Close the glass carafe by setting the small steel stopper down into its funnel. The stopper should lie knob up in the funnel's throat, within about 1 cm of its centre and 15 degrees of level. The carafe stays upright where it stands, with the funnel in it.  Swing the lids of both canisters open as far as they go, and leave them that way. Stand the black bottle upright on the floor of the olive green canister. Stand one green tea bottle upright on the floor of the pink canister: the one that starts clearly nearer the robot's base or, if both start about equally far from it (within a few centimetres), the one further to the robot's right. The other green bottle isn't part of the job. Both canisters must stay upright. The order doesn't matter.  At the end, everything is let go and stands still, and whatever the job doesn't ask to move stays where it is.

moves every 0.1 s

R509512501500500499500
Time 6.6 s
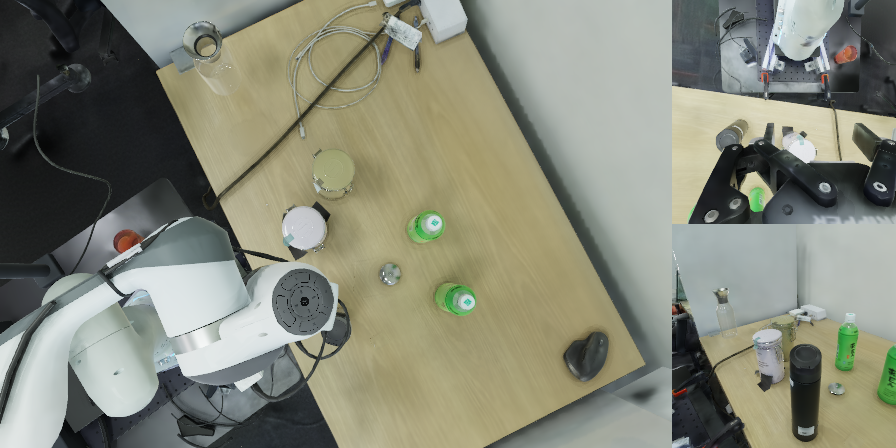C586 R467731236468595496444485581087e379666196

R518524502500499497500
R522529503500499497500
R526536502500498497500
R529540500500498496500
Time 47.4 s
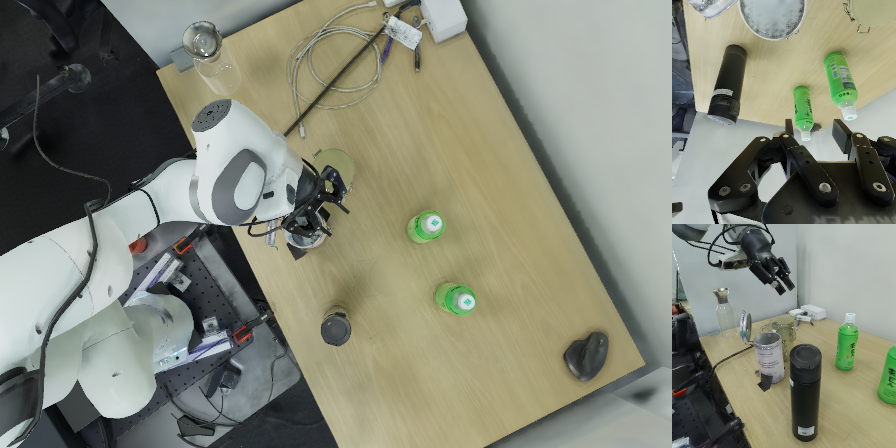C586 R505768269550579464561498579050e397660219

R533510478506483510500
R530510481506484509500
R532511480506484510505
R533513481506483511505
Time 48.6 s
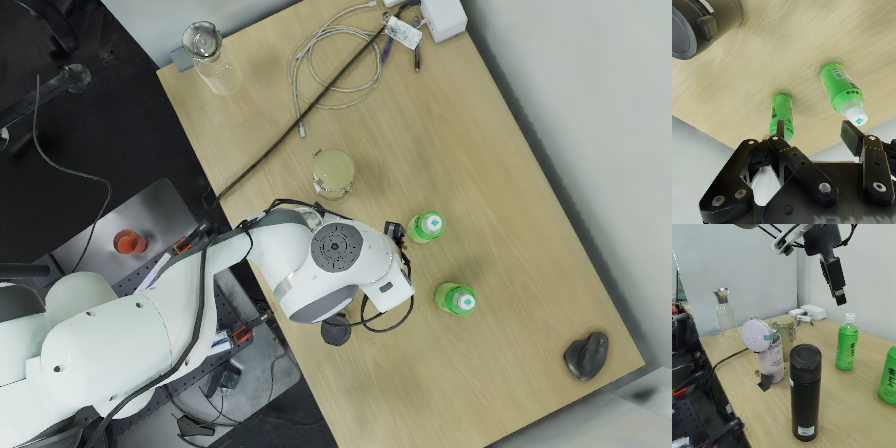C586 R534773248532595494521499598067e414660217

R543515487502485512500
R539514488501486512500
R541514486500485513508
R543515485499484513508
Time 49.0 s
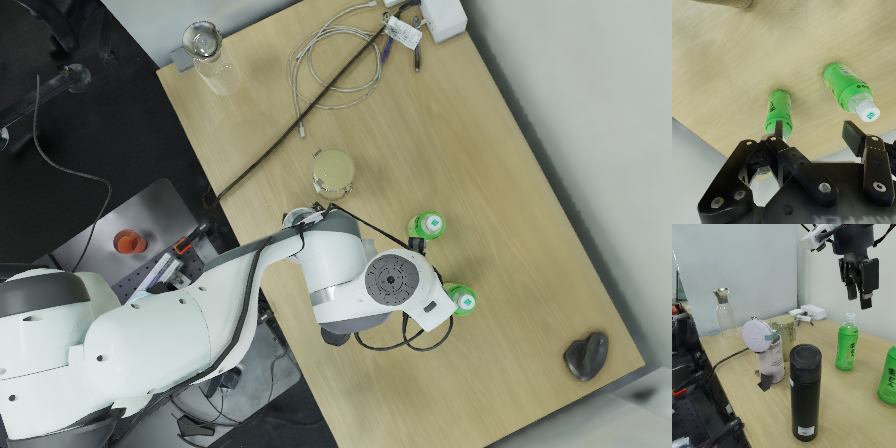C586 R544775243522598500507499600073e424662221

R540514486499486512506
R543515484499486513500
R542516484499486513500
R540515485499487512500
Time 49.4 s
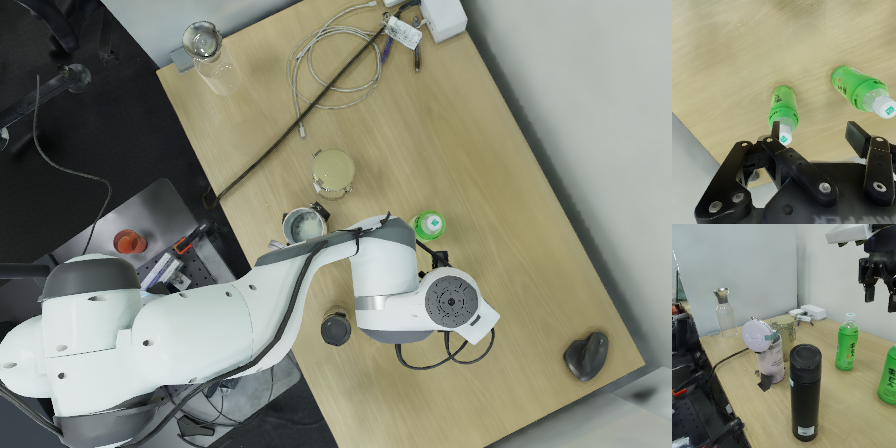C586 R554776237511599501493500600076e436667225

R532514490499490509500
R528514494499493507500
R523513497500494506500
R520512498501495506500
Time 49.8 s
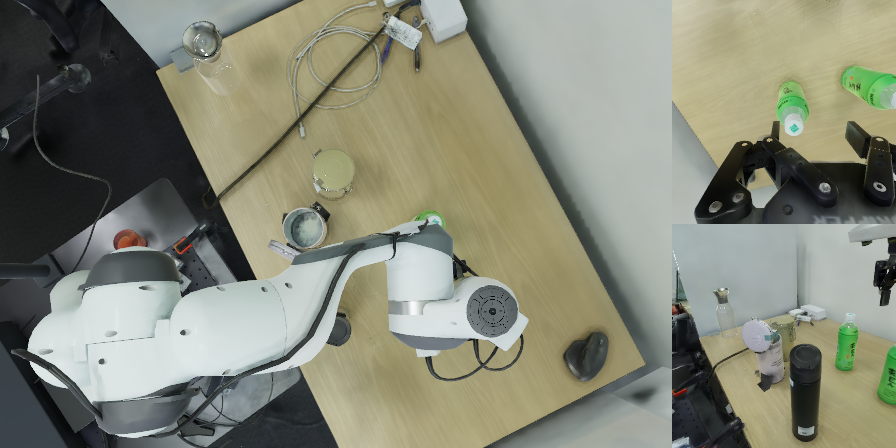C586 R561777233506600499486501599076e444671227

R518511498501496505500
R516510498501497504500
R514510499501498504500
R512510501501498504500
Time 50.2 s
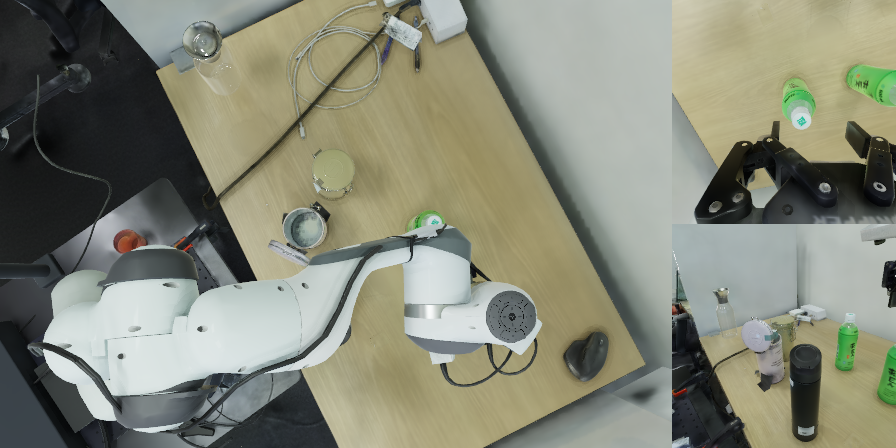C586 R566778231503600499483502598076e449674227

R512510501502498504500
R512511501502498504500
R509511502502498503500
R506510504502499503500
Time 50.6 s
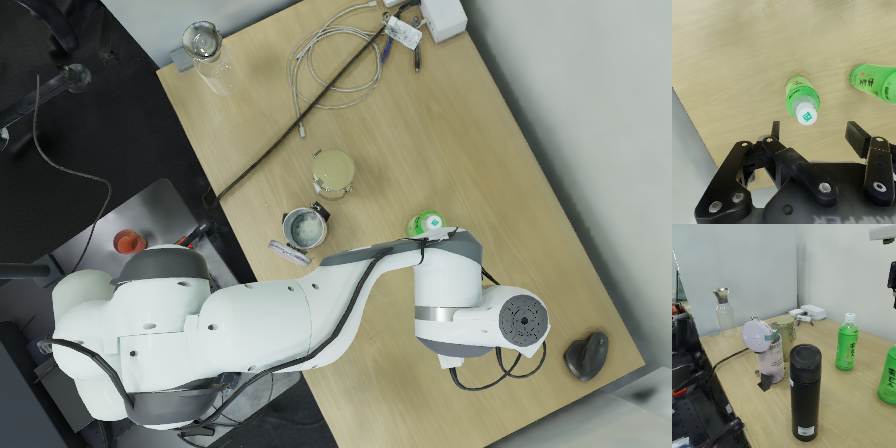C586 R568778229502600498481502598076e452676228

R504510506502499503500
R502509507502499502500
R502509507
R501509506
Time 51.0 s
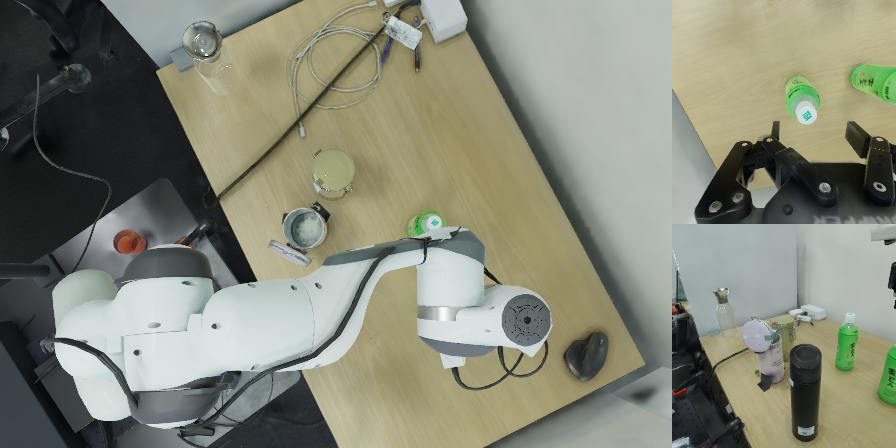C586 R568779230501600499480501598076e453677228

R501508505
R501506503
R501503501
hold
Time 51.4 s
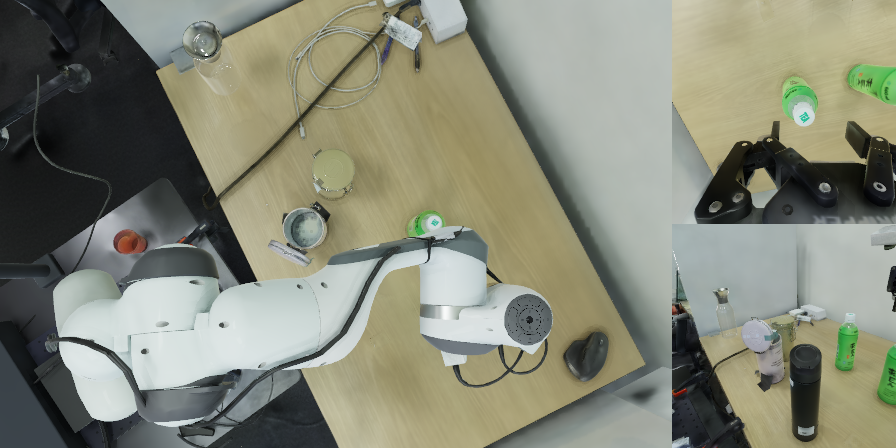C586 R569781231500600500480500598076e454678228

hold
R499498500
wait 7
R501511500
R503521499
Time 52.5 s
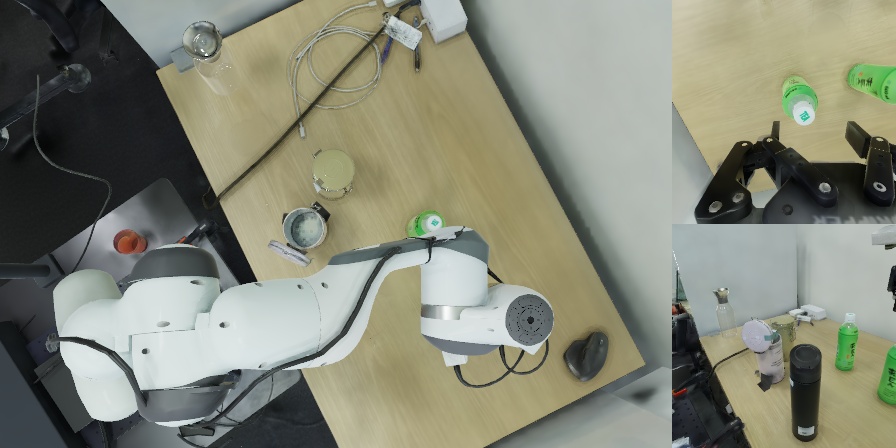C586 R569781231500600500480500598076e455678228

R504524499
R504529498
R506528498
R506525499
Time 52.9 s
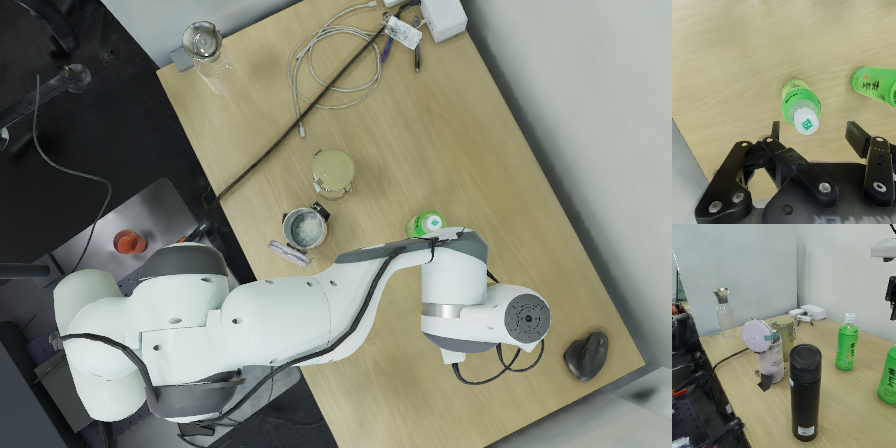C586 R569788231498600500480500598076e457680229

R505522499
R504516499
R504513499
R504512499
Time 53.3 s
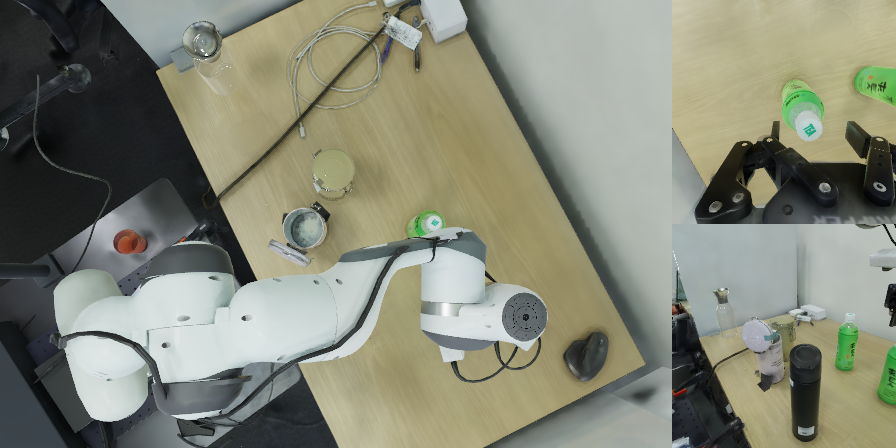C586 R569791231498600500480500598076e458682229

R504513499
R503515499
R503516499
R503513499
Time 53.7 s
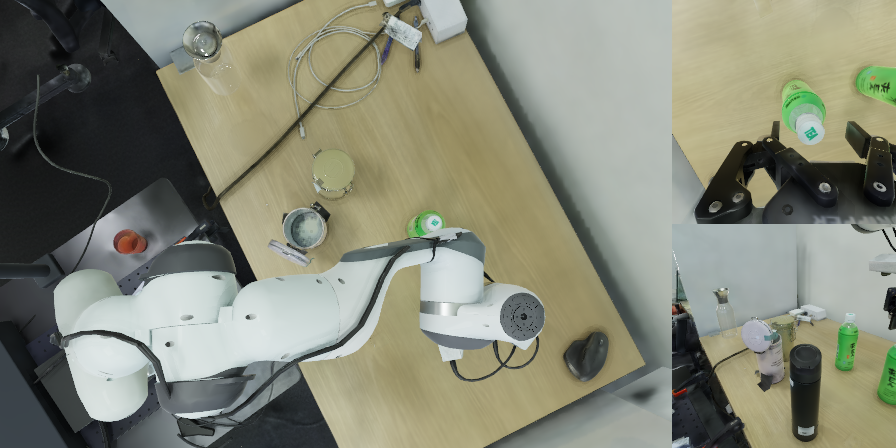C586 R569794231498600500480500598076e459682229

R503510499
R504507499
R504505499
R503505499
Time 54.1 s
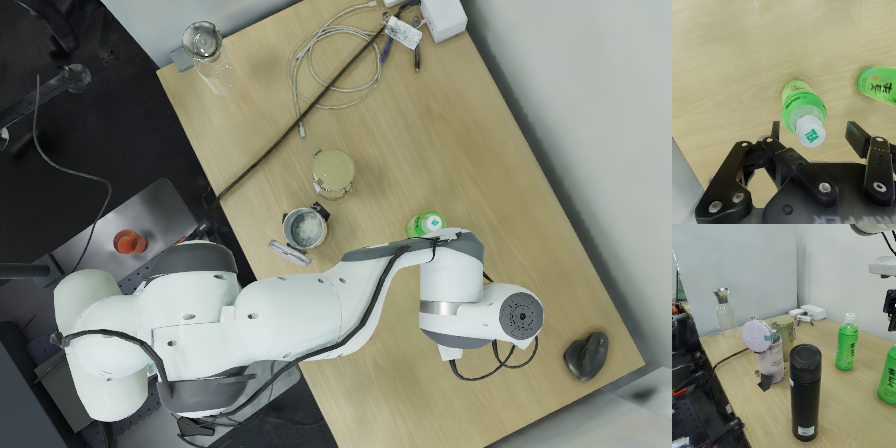C586 R569795231498600500480500598076e459683229

R503505499
R502505499
R501504499
R501502499
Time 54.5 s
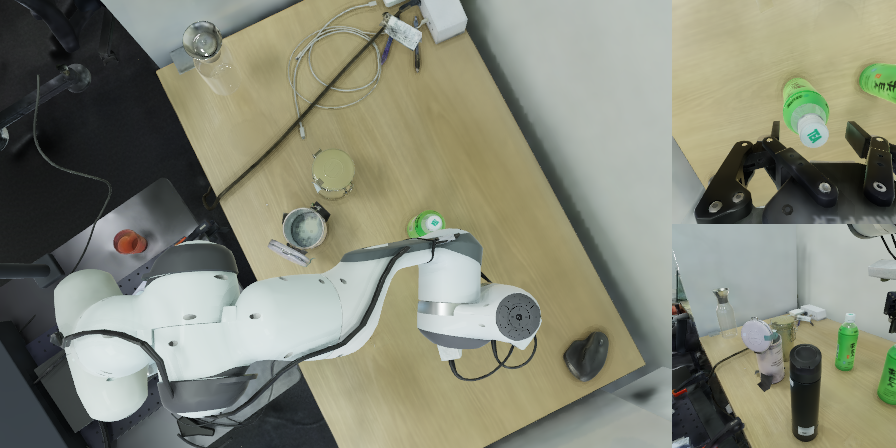C586 R570796230500600500480500598076e459683229

hold
hold
hold
hold
R500499500500500500460
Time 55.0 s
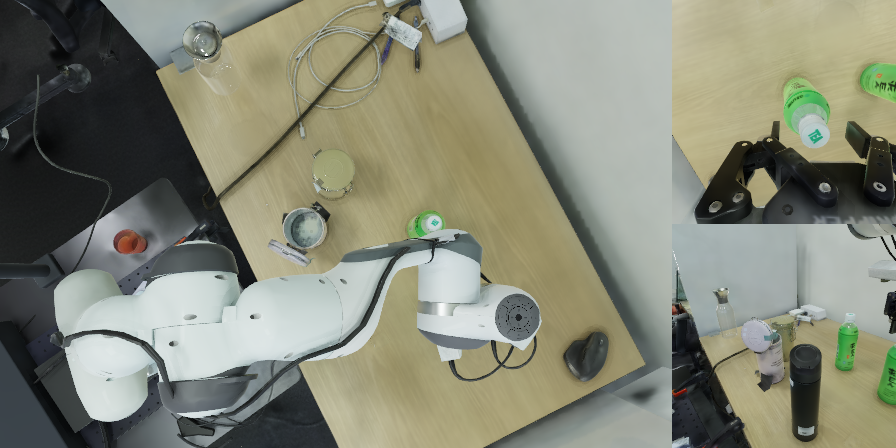C586 R570796230500600500480500598074e460683229

R500499501500500500460
R500499500500500500460
R500499500500500500460
R500499500500500500460
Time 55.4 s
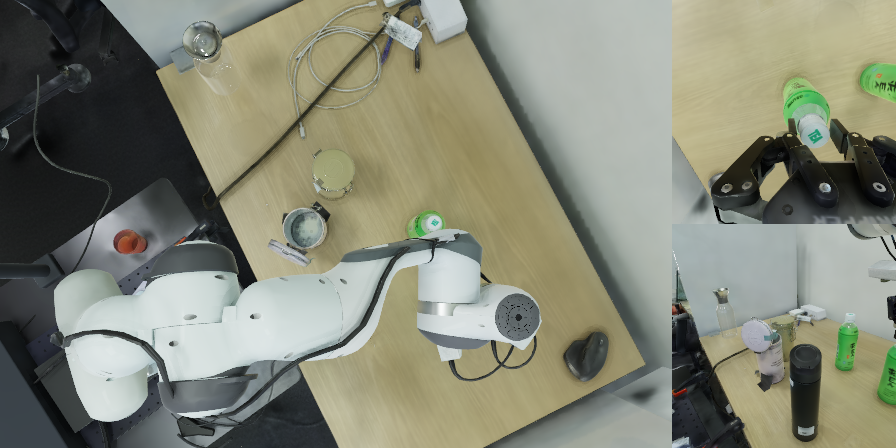C586 R570796230500600500480500598039e460683229

R500499500500500500460
R500499500500500500466
R500499500500500501467
R500499500500500501467
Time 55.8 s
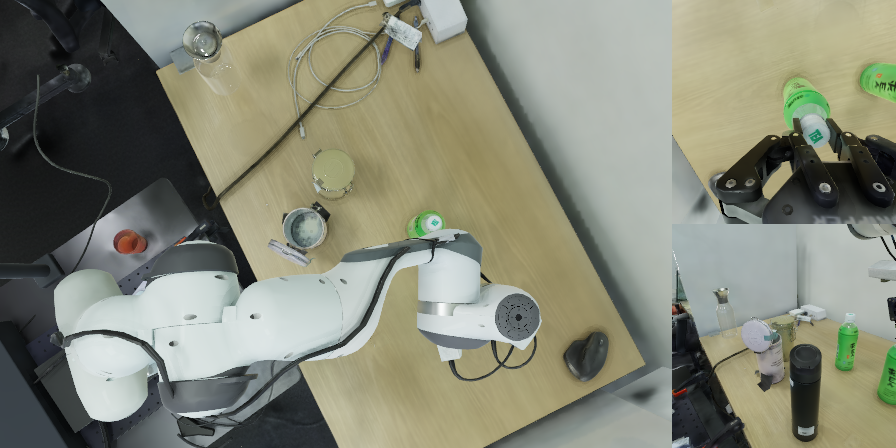C586 R570796230500600500480500598033e460683229

R500499500500500501467
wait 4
R499481500
R499464500
R485449506500496500490
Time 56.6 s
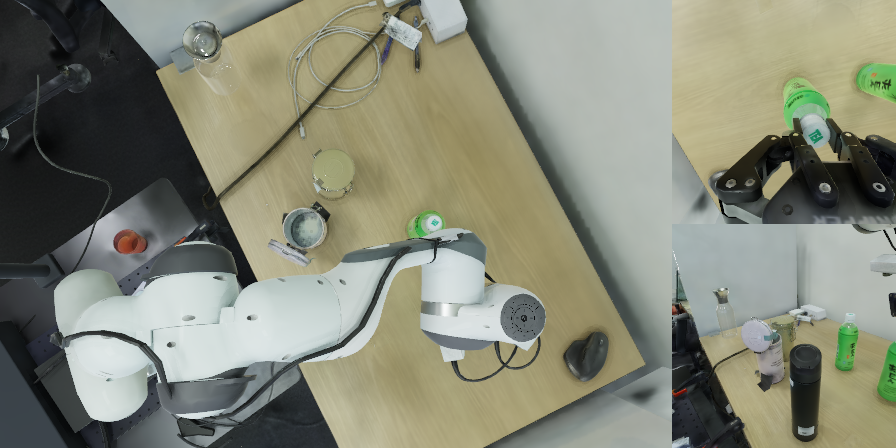C586 R570792231499600501480499598033e458681229

R470439511500493499490
R452440515499490499490
R438445518499489499490
R427452520499488499490
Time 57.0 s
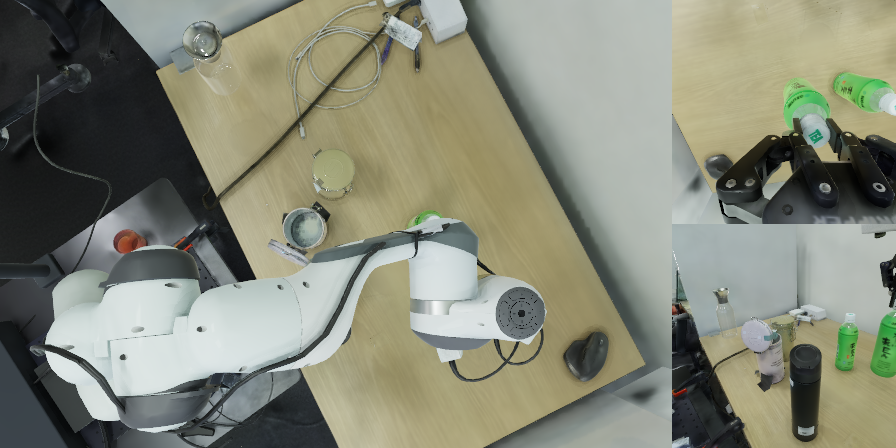C586 R562774237500600503472498596033e447673227

R423457520499488499490
R421459520499488499490
R421459519499488499490
R422460518499488499490
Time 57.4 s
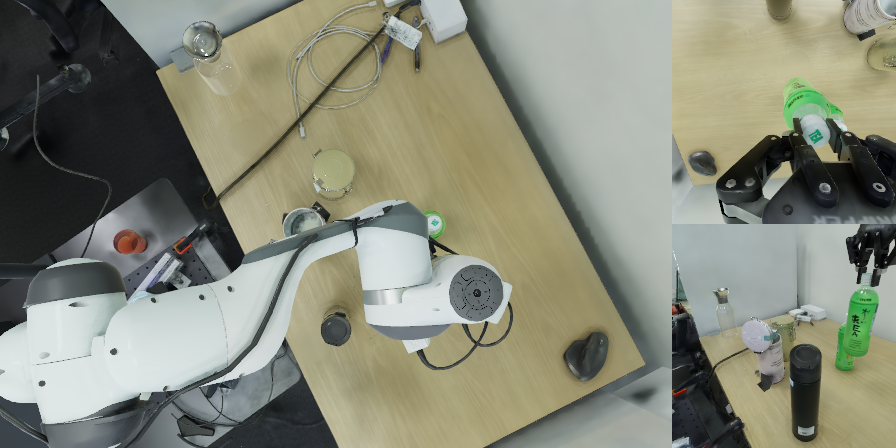C586 R544760245499600503460497592033e429664223

R424460517499488498490
R426461517499488498490
R427461517498489497490
R428461516498489497490
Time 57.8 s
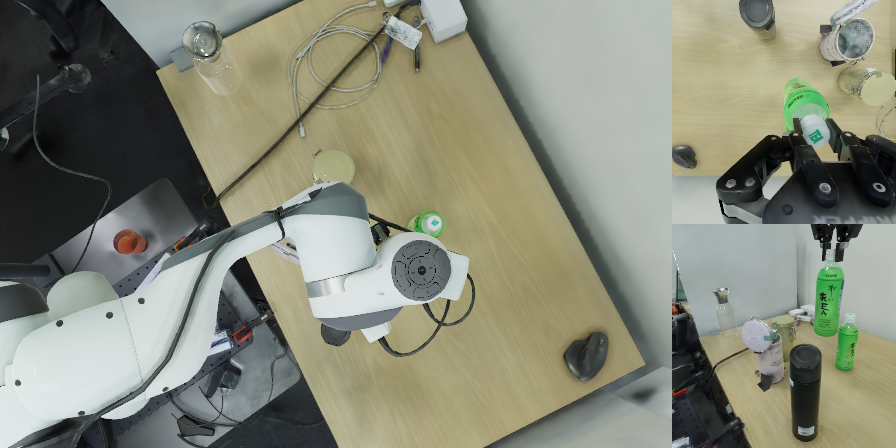C586 R525747252499600504449496586033e411660216

R429462516499489497490
R431462516499490497490
R432463515499490497490
R434464515499491497490
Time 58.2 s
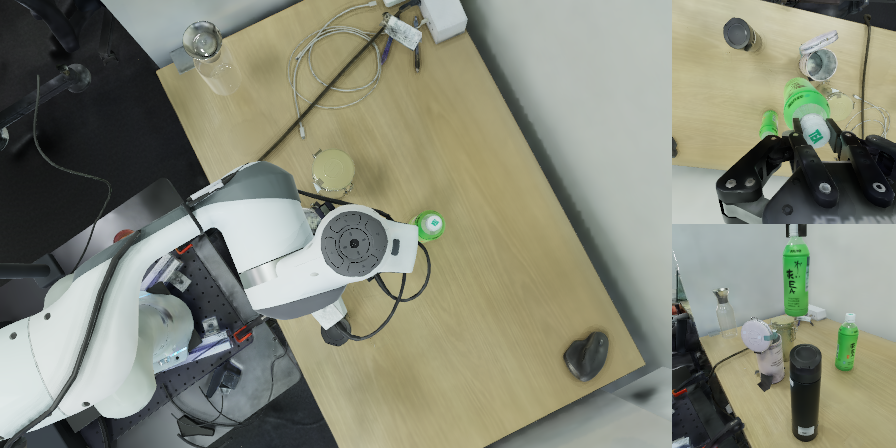C586 R505734260499600505439496579033e395660209

R434466516499491497490
R448479511499494497490
R462492507499497497490
R475503503
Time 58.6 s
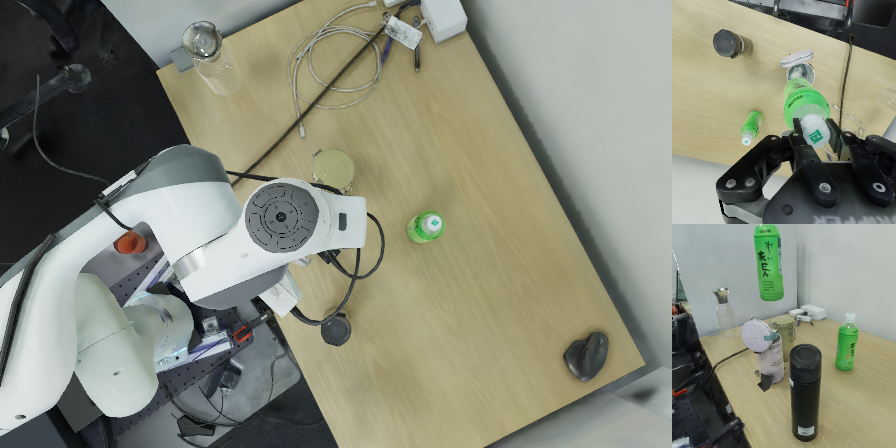C586 R490725265501600504431498572033e385663204

R484508501
R488509501
R489507502500502499490
R489506503
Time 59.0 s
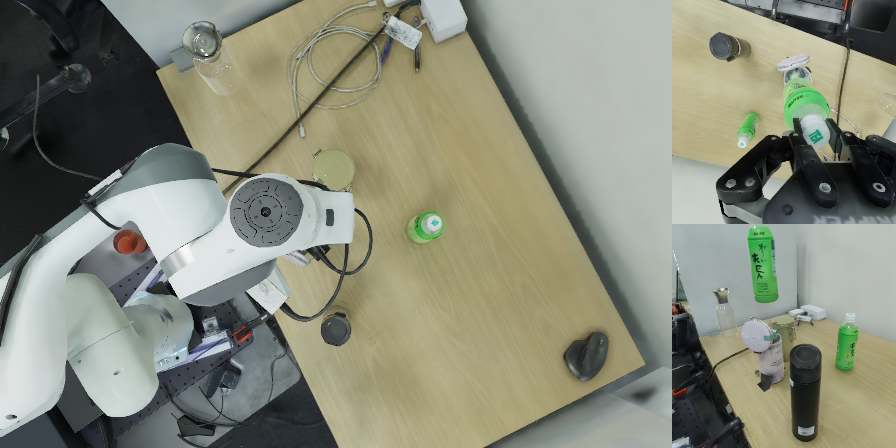C586 R487726266501600504430498571033e382664202

R488505503
R489504502501503499490
R492504501501503499490
R494504500501503499490
